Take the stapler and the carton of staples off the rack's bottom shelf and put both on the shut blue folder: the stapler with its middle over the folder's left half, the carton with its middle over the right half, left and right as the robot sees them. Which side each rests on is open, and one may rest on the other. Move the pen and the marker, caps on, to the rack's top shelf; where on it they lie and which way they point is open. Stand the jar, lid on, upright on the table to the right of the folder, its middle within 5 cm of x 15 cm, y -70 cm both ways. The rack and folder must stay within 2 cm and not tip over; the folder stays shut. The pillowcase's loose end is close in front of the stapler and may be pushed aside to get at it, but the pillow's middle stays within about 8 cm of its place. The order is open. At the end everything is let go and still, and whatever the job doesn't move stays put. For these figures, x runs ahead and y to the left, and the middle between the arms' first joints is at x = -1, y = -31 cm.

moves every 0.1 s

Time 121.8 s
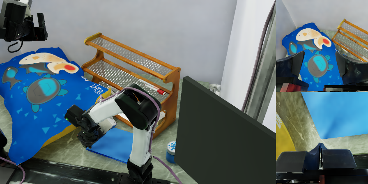C538 R445752485496588548568538437000 L399648535509528596600496492088

R480506529503499501500
R483508524503499503500
R486509519502499504500
R489509514501499503500
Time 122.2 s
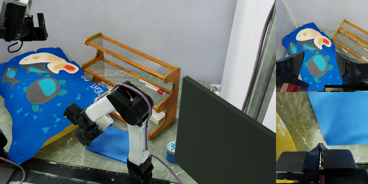C538 R442755490496587549568539437000 L399648535509528596600496492088

R492510510
R495508506
R498507503
R502506501
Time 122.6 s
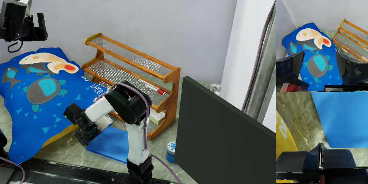C538 R441756492493586550567541438000 L399648535509528596600496492088

R505506498
R509507496
R510505496
R509502496
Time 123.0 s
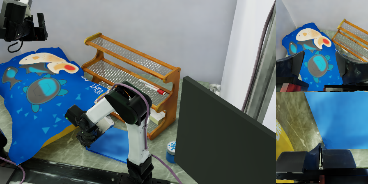C538 R443757490495587549568539438000 L399648535509528596600496492088

R508500497
R508499497
R509501497
R510502496
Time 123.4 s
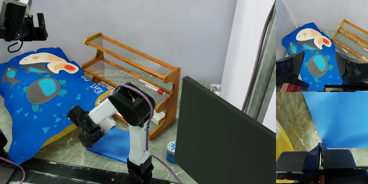C538 R445756489493587550568540438000 L399648535509528596600496492088

R511502496
R512503495
R512503495
R512504494498500498500
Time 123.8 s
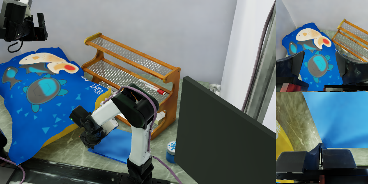C538 R447756488493586550567541439000 L399648535509528596600496492088

R513505494
R511505495498501498500
R513505494498501497500
R513506494498500497500
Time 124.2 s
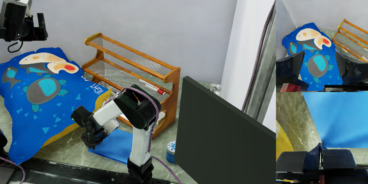C538 R448756487492586550567542439000 L399648535509528596600496492088

R513506494498501497500
R512506494498501497500
R512507495498501497500
R513507496498502496500
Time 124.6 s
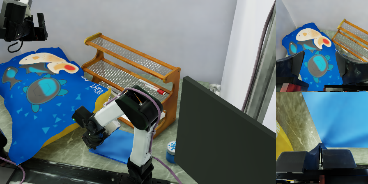C538 R449755487492586550567542439000 L399648535509528596600496492088

R512507496498502496500
R511507497498502496500
R511507497498502496500
R511507497498502496500
R511508497498502496500
R511507497498502496500
R510507497498502496500
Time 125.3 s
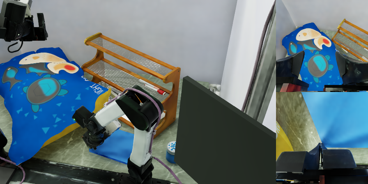C538 R449755487492586550566542438000 L399648535509528596600496492088

R509506497498501496500
R508506497499501497500
R508506497499501497500
R507506497499500497500
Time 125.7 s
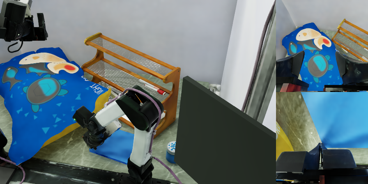C538 R449755487492586551565543437000 L399648535509528596600496492088

R507506497499500496500
R507506497498500496500
R507505497498500496500
R508504495498500495500
R509502494497500495500
R509497493497499494514
R509491492498498493507
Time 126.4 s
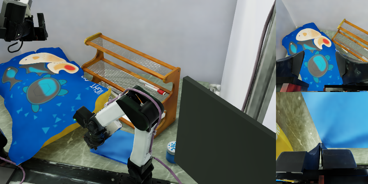C538 R451755487494586551565542437005 L399648535509528596600496492088

R509488494501491493511
R507486496503484493500
R500483503509478496512
R496481510513474500508
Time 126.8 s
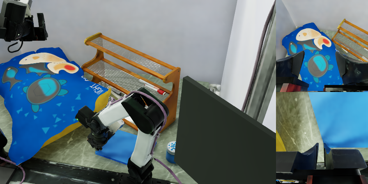C538 R456754484497587550576535445015 L399648535509528596600496492088

R495482512515471501513
R494482514516469502509
R492481513516468503514
R492482512516467503509
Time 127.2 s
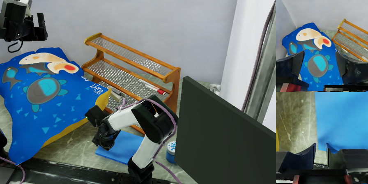C538 R461753485488582556588535467030 L399648535509528596600496492088

R492481512516467502514
R492482511516466502509
R492482511516466501513
R493482510517466501508
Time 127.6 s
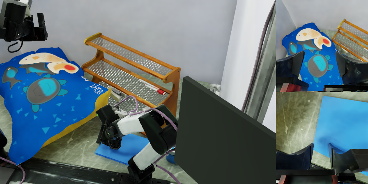C538 R465752486476577559594535493045 L399648535509528596600496492088

R492481511518466502512
R491481512519466502508
R488480517520466504512
R484479520522466506508
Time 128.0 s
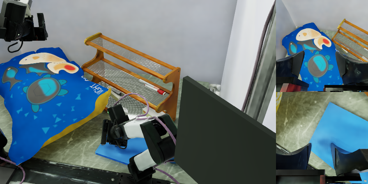C538 R469751488463572559593533518058 L399648535509528596600496492088

R481479523523466508511
R479478524525465509507
R479479524525465509511
R480481522525466509508
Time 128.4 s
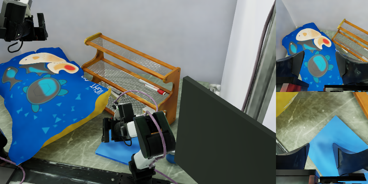C538 R468750493446562558584533544070 L399648535509528596600496492088

R481483520524466508512
R483485518523467507508
R485486517522467507511
R487487516521469506507
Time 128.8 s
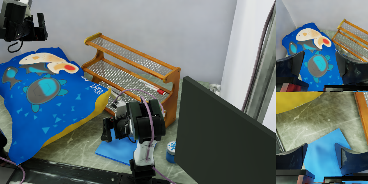C538 R467750498430550551568528567081 L399648535509528596600496492088

R488487512516475505505
R500500500500500500500
R500500500500500500500
R499496499499504500500
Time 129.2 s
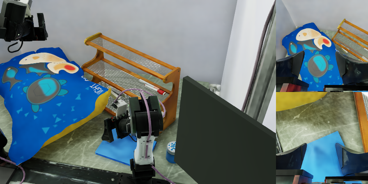C538 R468750498428548550566525571084 L399648535509528596600496492088

R499498498498503500500
R497499498
R496498498
R495498498
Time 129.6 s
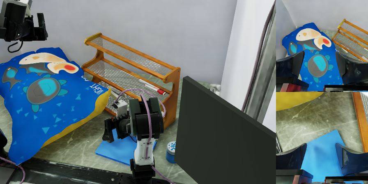C538 R469750498430549551568524570084 L399648535509528596600496492088

R495498498
R496497497497500502500
R496494496497499502500
R496492495497499502500
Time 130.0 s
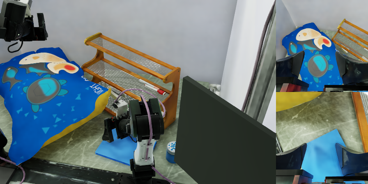C538 R469750498431550551569526568084 L399648535509528596600496492088

R495490498498497501500
R493488503500496501500
R489488510502493501500
R485487516505491501500
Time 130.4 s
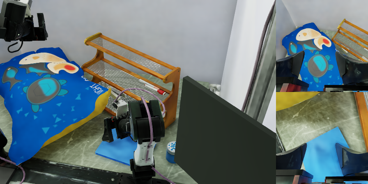C538 R469750497431553549569528567084 L399648535509528596600496492088

R482487520507488502500
R481486523509487502500
R481488523510487502500
R481488523510487502500
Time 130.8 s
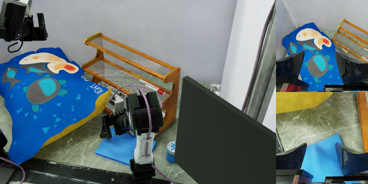C538 R465750501428553544564528571084 L399648535509528596600496492088

R484488518510489502500
R485489518509490502500
R486489517509491502500
R486489518508492502500
